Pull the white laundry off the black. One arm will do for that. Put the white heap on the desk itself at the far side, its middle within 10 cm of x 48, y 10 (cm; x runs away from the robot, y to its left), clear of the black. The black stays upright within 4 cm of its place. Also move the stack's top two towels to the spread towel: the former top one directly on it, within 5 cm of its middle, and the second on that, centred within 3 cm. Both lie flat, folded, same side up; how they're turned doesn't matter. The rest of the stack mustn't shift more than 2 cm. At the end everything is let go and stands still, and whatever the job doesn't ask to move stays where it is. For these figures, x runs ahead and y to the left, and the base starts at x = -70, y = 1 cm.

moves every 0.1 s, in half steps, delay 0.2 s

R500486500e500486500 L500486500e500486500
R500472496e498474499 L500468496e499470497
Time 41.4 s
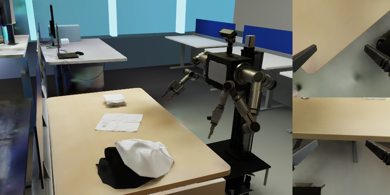C519 R542701807427562471461497592092e652679868 L599689614473596489536521591092e657669604 E500534

R500462496e498466499 L500460496e499462497
R499462497e498464499 L501462498e500462500
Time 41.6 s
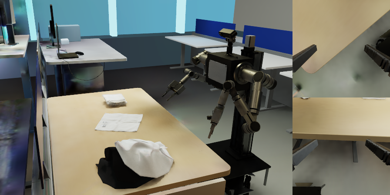C519 R542699807427562471462497592092e653677868 L599688614473596489536521591092e657668604 E500534

R499462497e498464499 L501462498e500462500
R499462497e501464498 L499462497e500462500
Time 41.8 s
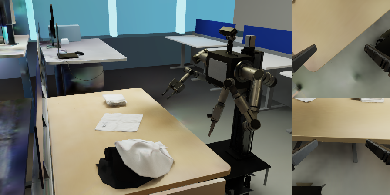C519 R542696807427562471461497592092e653674868 L599684614473596489536521591092e657664604 E500534

R501462498e501464498 L500460496e500462500
R501462496e500464500 L501460496e499462497
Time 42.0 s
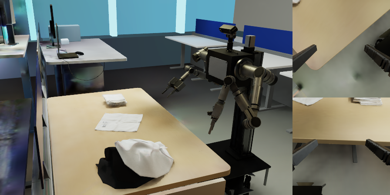C519 R542691807427562471461497592092e653669868 L599680614473596489536521591092e657660604 E500534

R499464497e498464499 L499462497e501462498
R499462497e498464499 L499462497e500462500
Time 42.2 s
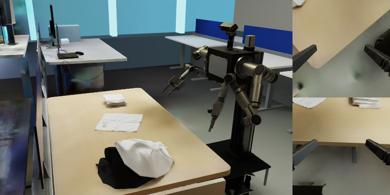C519 R542689807427562471461497592092e653667868 L599677614473596489536521591092e657657604 E500534

R499462497e498464499 L501462498e500462500
R499462497e498464499 L501462498e501462498
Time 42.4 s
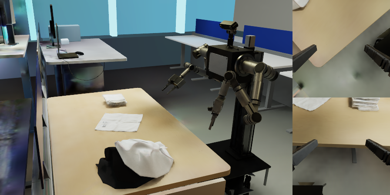C519 R542684807427562471462497592092e653662868 L599673614473596489536521591092e657653604 E500534

R501462498e498464499 L499460497e499462497
R501464496e500464500 L499460497e498462499
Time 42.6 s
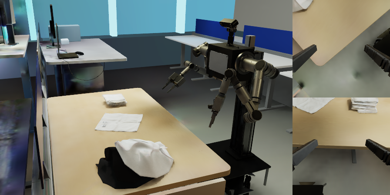C519 R542681807427562471462497592092e653659868 L599669614473596489536521591092e657649604 E500534

R499464497e498464499 L501462498e500462500
R499462497e498464499 L501462498e501462498
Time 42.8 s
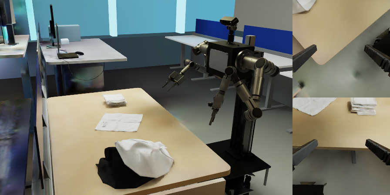C519 R542677807427562471462497592092e653655868 L599666614473596489536521591092e657646604 E500534

R499462497e498464499 L500460496e500462500
R499462497e498464499 L500462496e500462500
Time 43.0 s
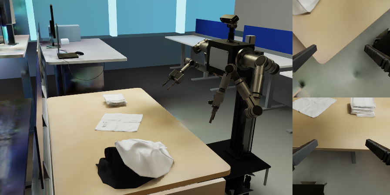C519 R542674807427562471461497592092e653652868 L599662614473596489536521591092e657642604 E500534

R501462498e498464499 L501462498e501462498
R501462498e500464500 L501462498e499462497
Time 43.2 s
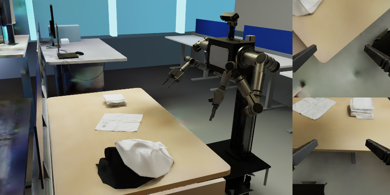C519 R542670807427562471461497592092e653648868 L599659614473596489536521591092e657639604 E500534

R500462496e499464497 L499462497e500462500
R499462497e499464497 L499460497e500462500
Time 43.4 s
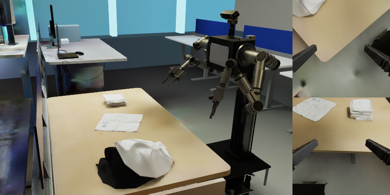C519 R542668807427562471461497592092e653646868 L599656614473596489536521591092e657636604 E500534

R499464497e498466499 L501462498e498464499
R499480497e498480499 L501478498e500478500
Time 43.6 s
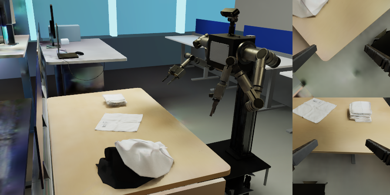C519 R542663807427562471462497592092e653641868 L599652614473596489536521591092e657632604 E500534

R499492497e498494499 L499490497e501492498
Re500500500 L500496496e499496497
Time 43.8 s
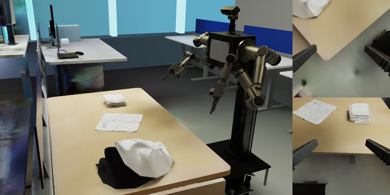C519 R542661807427562471461497592092e653640868 L599650614473596489536521591092e657630604 E500534

Re500500500 L501496496e501498498
Re500500500 Le500498500
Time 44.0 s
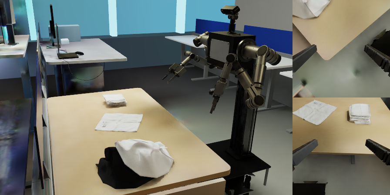C519 R542661807427562471462497592092e652639868 L599649614473596489536521591092e656629604 E500534

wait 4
B505499500
B510497500
B514496500
B517494500
B518494500
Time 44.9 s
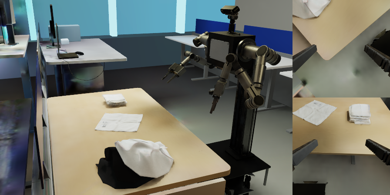C519 R541661807427562471462497592092e652639867 L598649614473596489536521591092e656629603 E500534

B518494500
B518494500
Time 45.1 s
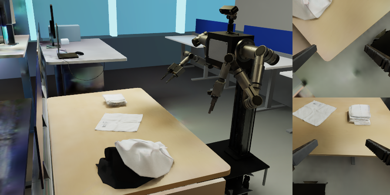C519 R539661806427562471462497592092e649639867 L595649613473596489536521591092e653629603 E500534

B518494500
B518494500
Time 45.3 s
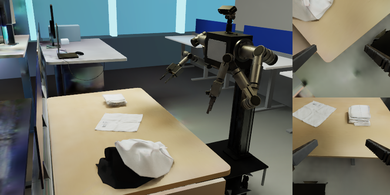C519 R537661806427562471462497592092e647639867 L593649613473596489536521591092e651629603 E500534

B518494500
B518494500
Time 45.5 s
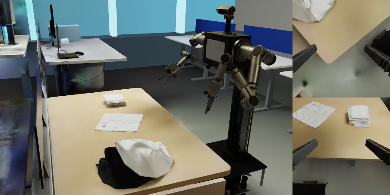C519 R533661806427562471462497592092e644639867 L590649613473596489536521591092e648629603 E500534

B518494500
B519494500
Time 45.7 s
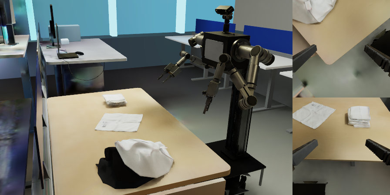C519 R531661806427562471462497592092e641639866 L587649613473596489536521591092e645629602 E500534

B519494500
B519494500
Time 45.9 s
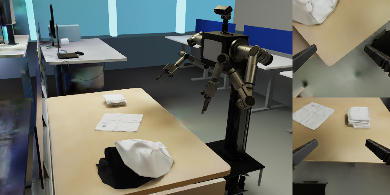C519 R529661806427562471462497592092e639639866 L586649612473596489536521591092e643629602 E500534

B518494500
B518494500
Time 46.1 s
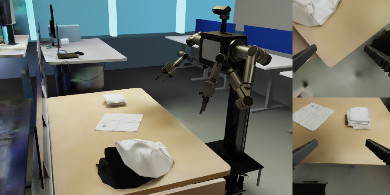C519 R526661805427562471462497592092e636639866 L582649612473596489536521591092e640629602 E500534

B518494500
B518493500
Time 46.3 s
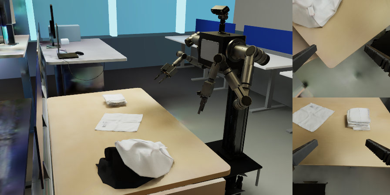C519 R523661805427562471462497592092e634639866 L580649612473596489536521591092e638629602 E500534

B518493500
B518493500
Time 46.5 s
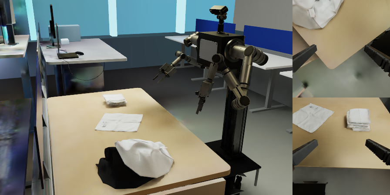C519 R521661805427562471462497592092e631639866 L577649612473596489536521591092e635629602 E500534

B518494500
B518494500
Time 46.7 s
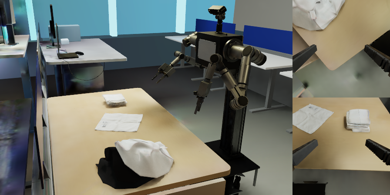C519 R518661805427562471461497592092e629639866 L575649612473596489536521591092e633629601 E500534

B518494500
B518494500
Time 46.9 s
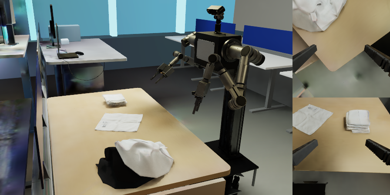C519 R516661805427562471461497592092e626639865 L572649611473596489536521591092e630629601 E500534

B518494500
B518494500
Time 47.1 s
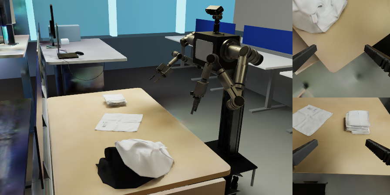C519 R513661804427562471461497592092e624639865 L570649611473596489536521591092e628629601 E500534

B518494500
B518494500
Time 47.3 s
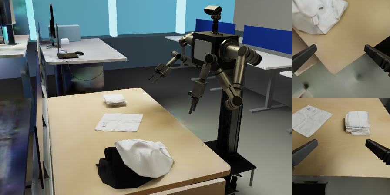C519 R512661804427562471461497592092e622639865 L568649611473596489536521591092e626629601 E500534

B518494500
B518494500
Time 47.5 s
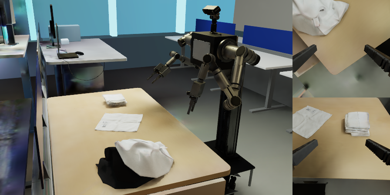C519 R509661804427562471461497592092e619639865 L566649611473596489536521591092e623629601 E500534

B518494500
B518494500
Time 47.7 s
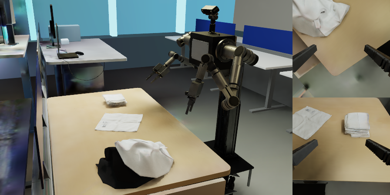C519 R507661804427562471461497592092e617639864 L563649611473596489536521591092e621629600 E500534

B519494500
B519494500
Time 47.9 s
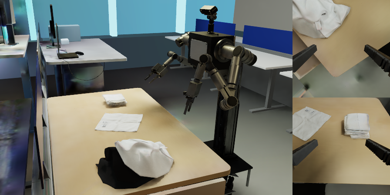C519 R504661803427562471461497592092e614639864 L560649610473596489536521591092e618629600 E500534

B519494500
B518494500
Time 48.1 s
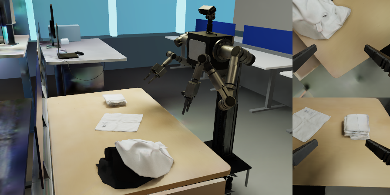C519 R501661803427562471461497592092e611639864 L557649610473596489536521591092e615629600 E500534

B518494500
B518494500
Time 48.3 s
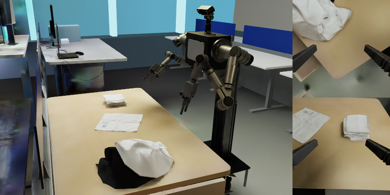C519 R499661803427562471461497592092e609639864 L555649610473596489536521591092e613629600 E500534

B518494500
B518494500
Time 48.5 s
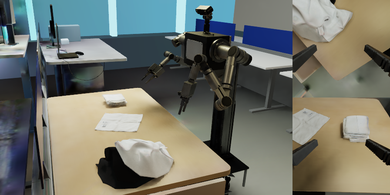C519 R497661803427562471461497592092e607639864 L553649610473596489536521591092e611629600 E500534

B518493500
B518493500
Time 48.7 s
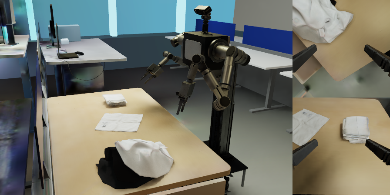C519 R493661803427562471461497592092e604639863 L550649609473596489536521591092e608629599 E500534

B518494501
B518494500
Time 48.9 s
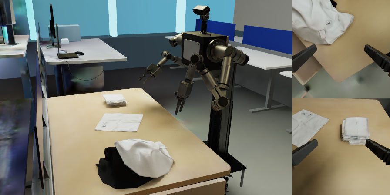C519 R492661802427562471461497592092e602639863 L548649609473596489536521591092e606629599 E500534

B518494500
B518494500
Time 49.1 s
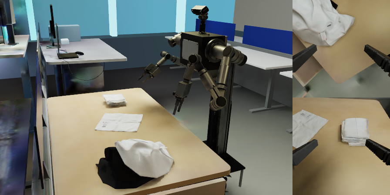C519 R488661802427562471461497592092e599639863 L545649609473596489536521591092e603629599 E500534

B518494500
B518494500
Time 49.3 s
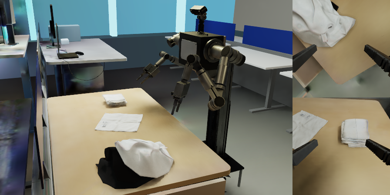C519 R486661802427562471461497592092e596639863 L542649609473596489536521591092e600629599 E500534

B518494500
B518494500
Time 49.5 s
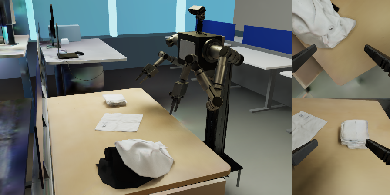C519 R484661802427562471461497592092e594639863 L541649609473596489536521591092e598629599 E500534

B518494500
B518494500
